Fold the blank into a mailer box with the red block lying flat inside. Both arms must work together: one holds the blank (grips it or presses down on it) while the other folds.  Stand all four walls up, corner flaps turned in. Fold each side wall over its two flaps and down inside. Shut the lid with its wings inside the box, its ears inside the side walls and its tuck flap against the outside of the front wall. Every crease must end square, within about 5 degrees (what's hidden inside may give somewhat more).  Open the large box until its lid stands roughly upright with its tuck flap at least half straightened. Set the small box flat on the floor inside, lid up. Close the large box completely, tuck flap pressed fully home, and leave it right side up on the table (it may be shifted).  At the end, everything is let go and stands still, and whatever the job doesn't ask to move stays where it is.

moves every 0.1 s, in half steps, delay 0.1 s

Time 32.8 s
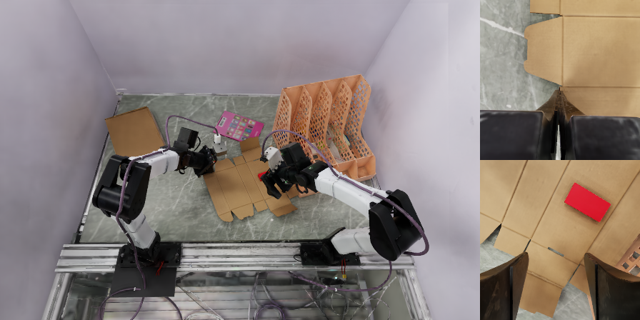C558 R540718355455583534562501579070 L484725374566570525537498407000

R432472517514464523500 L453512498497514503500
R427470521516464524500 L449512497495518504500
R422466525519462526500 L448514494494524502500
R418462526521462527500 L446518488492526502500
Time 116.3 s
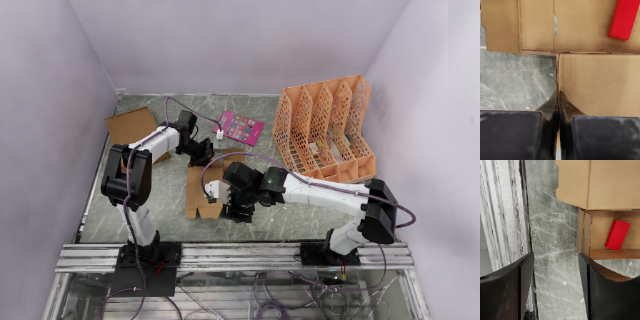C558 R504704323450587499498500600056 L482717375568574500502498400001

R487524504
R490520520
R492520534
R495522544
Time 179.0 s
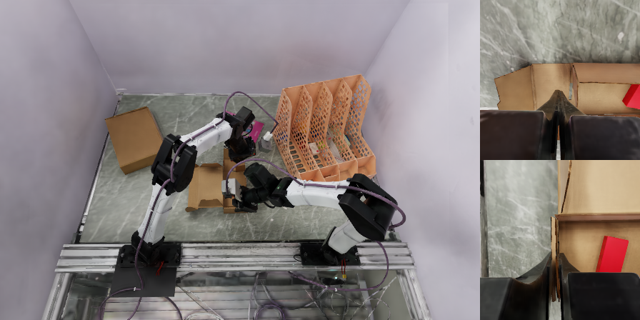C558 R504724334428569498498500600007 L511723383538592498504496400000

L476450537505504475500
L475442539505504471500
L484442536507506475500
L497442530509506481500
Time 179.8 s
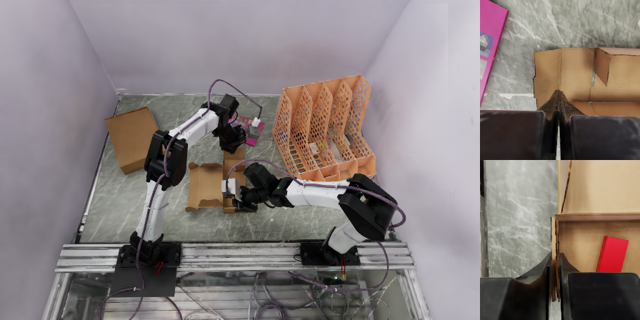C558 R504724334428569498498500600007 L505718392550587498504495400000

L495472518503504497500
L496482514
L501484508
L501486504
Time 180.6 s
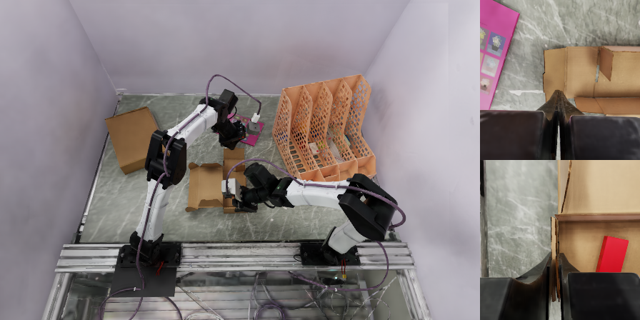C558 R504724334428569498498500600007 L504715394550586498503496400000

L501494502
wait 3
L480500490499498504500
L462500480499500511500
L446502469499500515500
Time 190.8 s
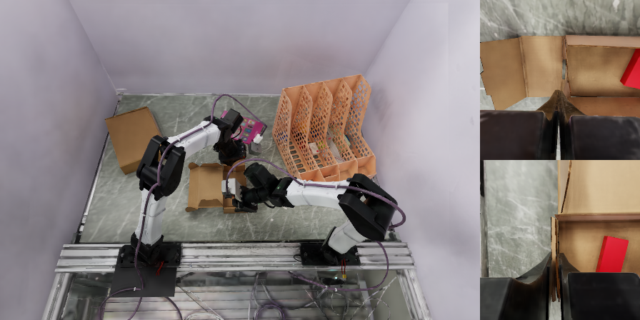C558 R504724334428569498498500600007 L502722379540592499503498400000

L499500530
L496500528
L493500532
L492500534
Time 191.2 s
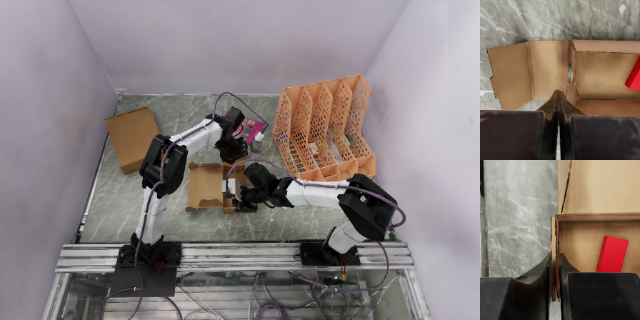C558 R504724334428569498498500600007 L504722381540592499503498400000

L492500528
L492502521
L492502515
L494500514
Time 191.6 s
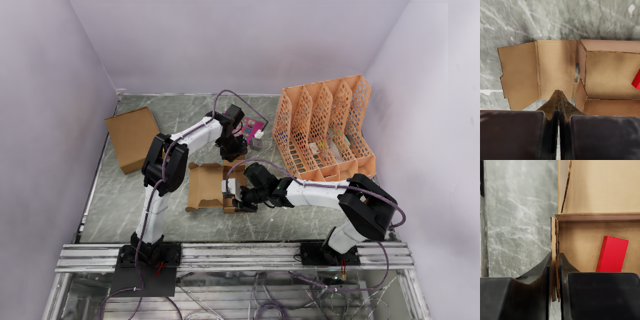C558 R504724334428569498498500600007 L503722383539592499504498400000

L494500514
L494500514
L495502512
L496502508
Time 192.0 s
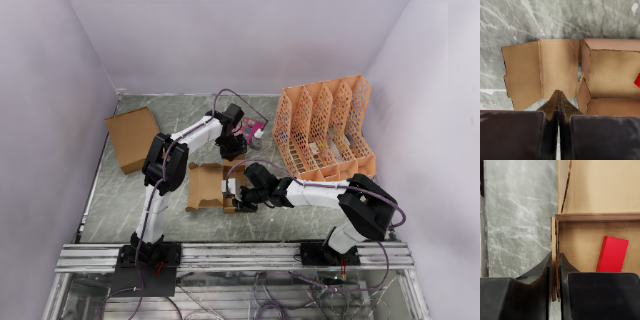C558 R504724334428569498498500600007 L503722385539592500504498400000

hold
L504498499
L503498497
L503498497
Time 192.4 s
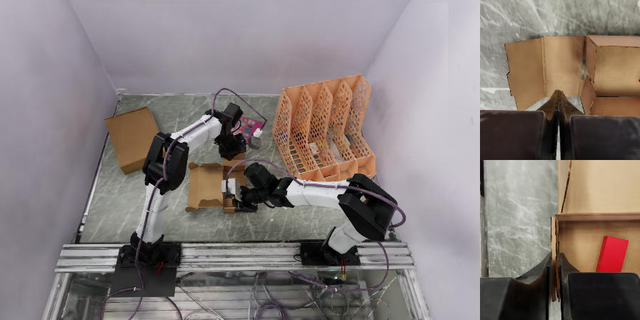C558 R504724334428569498498500600007 L502723386539592499503498400000

L504498499
hold
L506490505
L508482512
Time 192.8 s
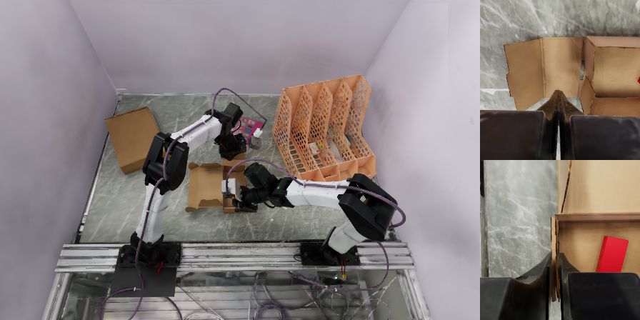C558 R504724334428569498498500600007 L502722385539592499503497400000

L512476517
L510476518
L509482516488500495500
L508488518479500488500
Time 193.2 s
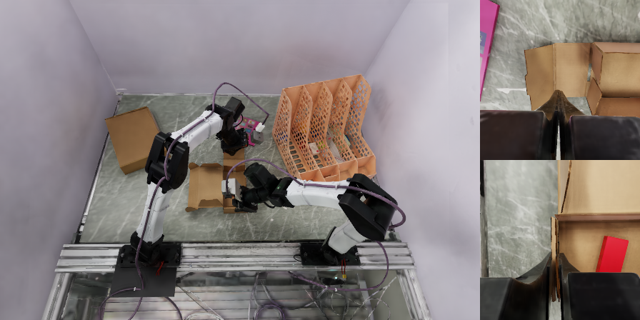C558 R504724334428569498498500600007 L505718389541591500503499400000

L504496511480500490500
L497500505477500488500
L499498496477500488500
L508492499481502485500
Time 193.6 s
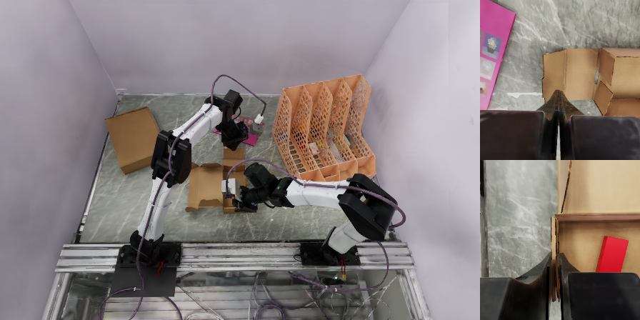C558 R504724334428569498498500600007 L506716394546588495504492400000

L508494499483500486500
L502502499482500491500
L499508498480500496500
L498514501479502498500
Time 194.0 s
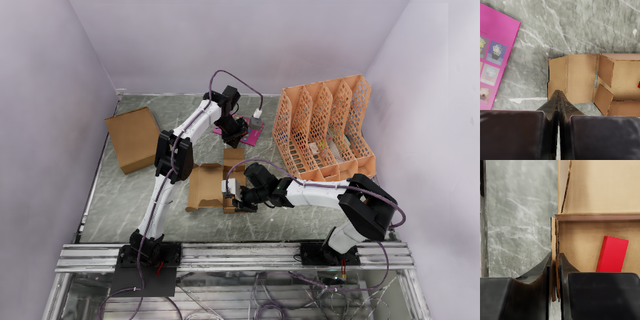C558 R504724334428569498498500600007 L507715396552585490503486401000

L496516495479502500500
L491514486482502502500
L488508476486500502500
L491498480490500501500
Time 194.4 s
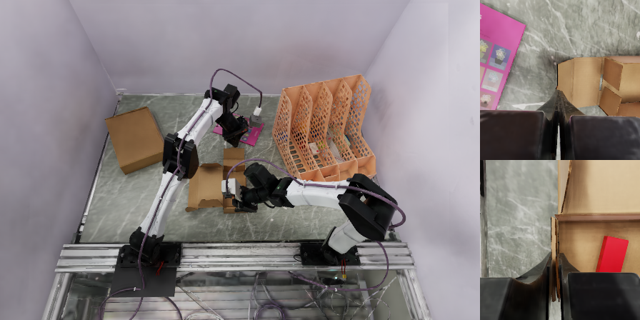C558 R504724334428569498498500600007 L508718398553584485503480402000

L496496487
L498490492
L498490494
L499490498
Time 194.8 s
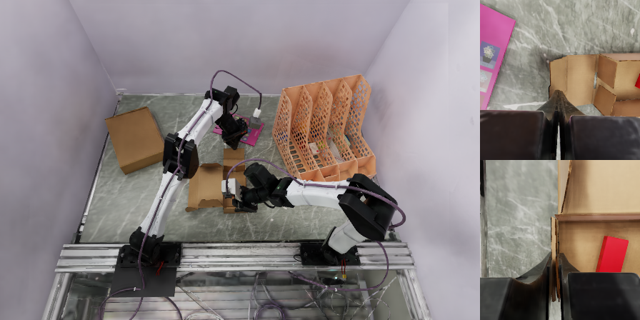C558 R504724334428569498498500600007 L507719396552583481503476403000

L500490500
L500492500
L500492500
L501492502
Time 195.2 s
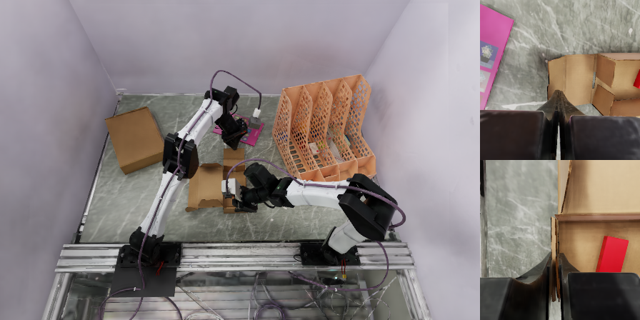C558 R504724334428569498498500600007 L507718396552583481503476403000

L501492502
L501492502
L501492502
L501492502
L500492500
L501492502
L500494500
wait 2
L500506500
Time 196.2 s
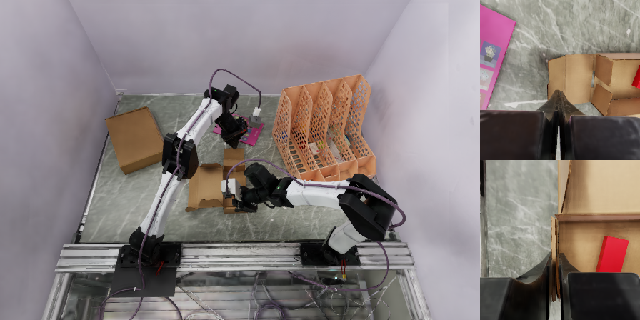C558 R504724334428569498498500600007 L507717396553583482503477403000

L499510498
L499510498
L500510500
L500506500
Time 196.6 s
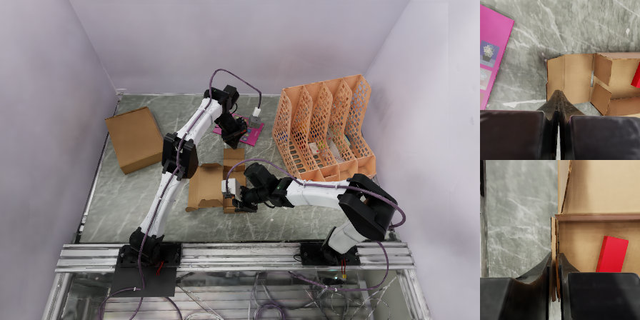C558 R504724334428569498498500600007 L507717396553583481503476403000

L501504502500500500540
L501506502500500500540
L500516500500500500540
L500526500500500500526
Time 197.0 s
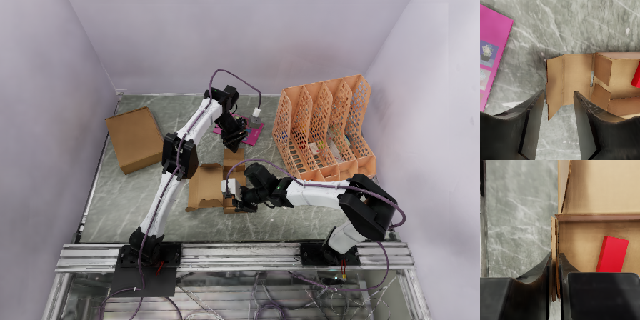C558 R504724334428569498498500600007 L507717396552583481503476403040

L501534502500500500522
L502524508504500499512
L504514513508500498500
L504506511508500498500
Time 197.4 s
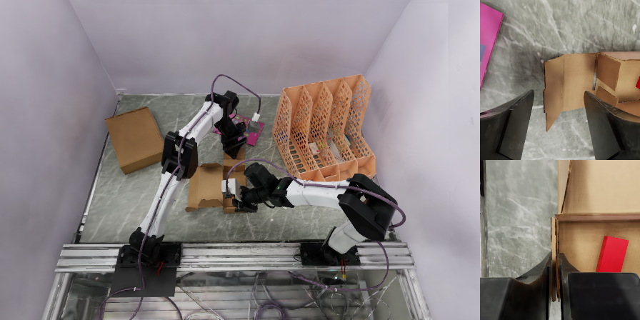C558 R504724334428569498498500600007 L506724394551583478503473404063

L503502510508500498500
L503502510508500498500
L502504508508500498500
L502506508506500498500
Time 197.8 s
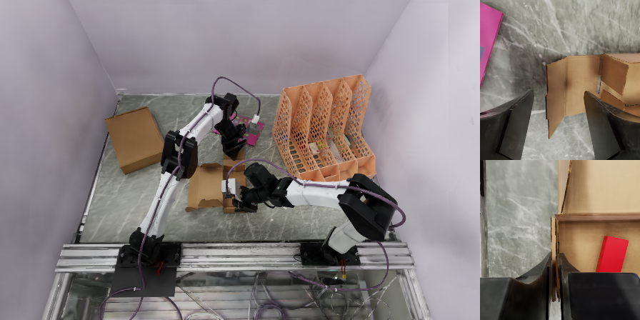C558 R504724334428569498498500600007 L506726395551583479503474404063

L502506508
L503500510
L502498508
L499498504
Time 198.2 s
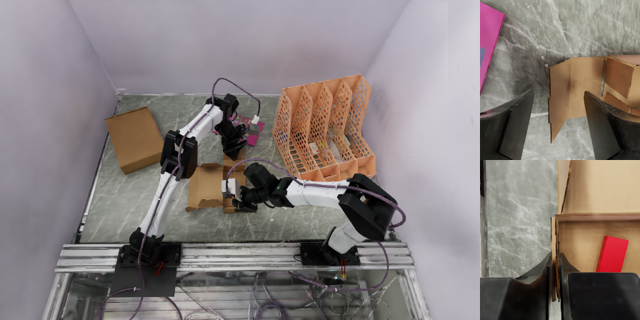C558 R504724334428569498498500600007 L507727395552583480503475403063

hold
hold
hold
L499498498506500500460
L499496496511500501460
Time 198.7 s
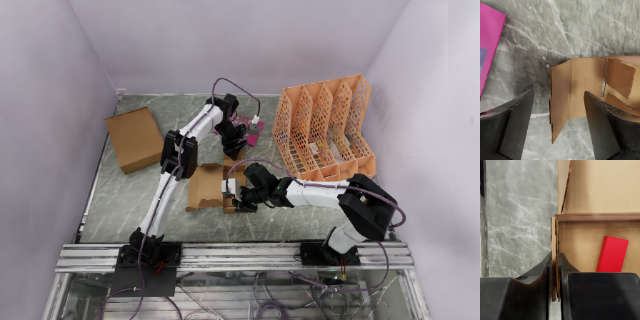C558 R504724334428569498498500600007 L507727395552583480503475403058

L499492492517500501460
L506486498527500500474
L508486504525500500479
L513490507528500502494
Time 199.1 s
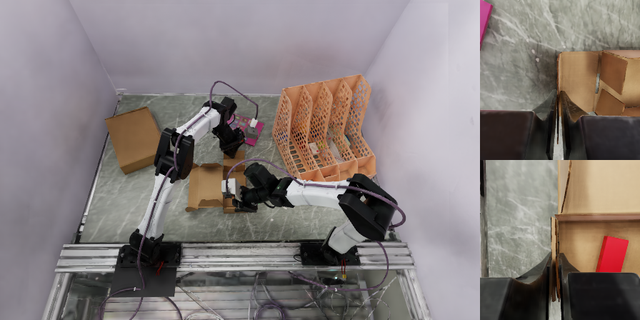C558 R504724334428569498498500600007 L505727392552584484503479402003

L512498505528500504500
L511506503528500504500
L511502503526500502500
L513498507520500502500
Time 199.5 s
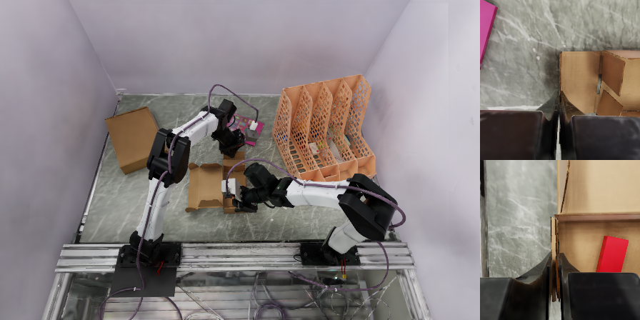C558 R504724334428569498498500600007 L505726391553585493503490401001

L511502509513500502500
L511502509509500501500
L511502509507500502500
L511500507507500502500
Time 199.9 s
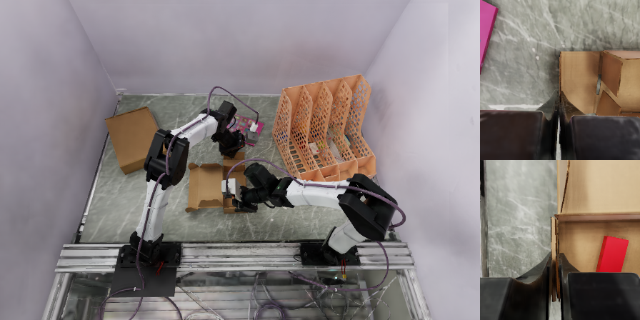C558 R504724334428569498498500600007 L505726391552585497503494400001

L511500507505500503500
L509500503
L507500502
L505500503
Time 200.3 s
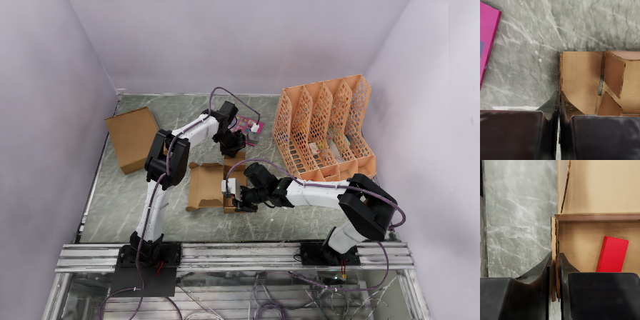C558 R504724334428569499498500600007 L506726392552586498503497400001

hold
hold
hold
L503492501
L502484499
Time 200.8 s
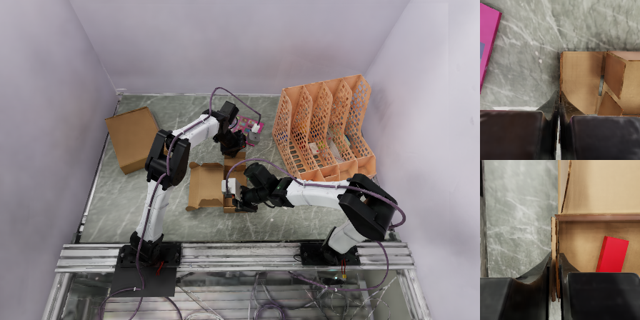C558 R504724334428569499498500600008 L506726392551586499503497400001

L501474497
L502466493
L502458487
L502452480
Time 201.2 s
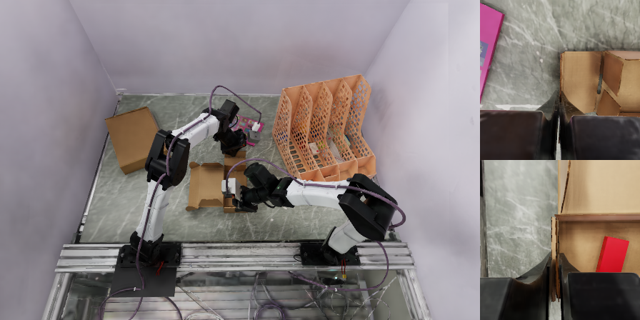C558 R504724334428569499498500600008 L506724392551586499503497400001

L500446475
L500444468
L501448464
L499456458
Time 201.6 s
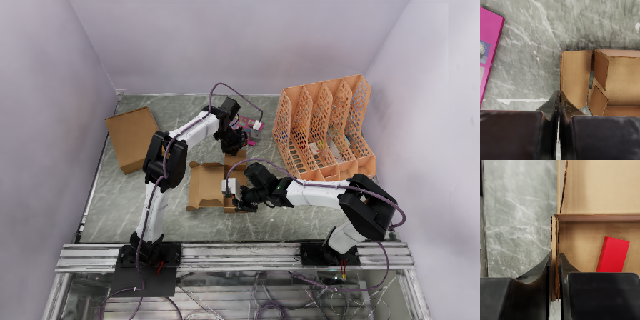C558 R504724334428569499499500600008 L506720390551586499502498400001

L500470454
L496480455
L496488461
L497492465
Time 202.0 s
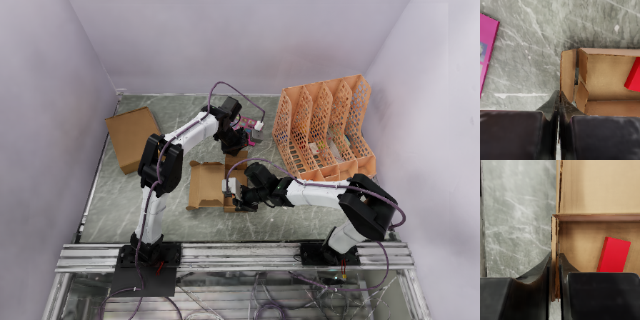C558 R505724334428569499499500600008 L507713385551586500502499400001

L497496470
L497498471
L498498480
L498500480
